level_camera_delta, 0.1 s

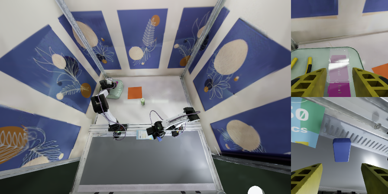R 112 882 76, 12 97 -23, 91 -1 40, 61. L -418 792 677, 18 42 89, 98 -1 -20, 38. Camera 942, -2 86 50, 100 2 0

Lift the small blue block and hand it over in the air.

R499504501500500501493 L500504499499500500462
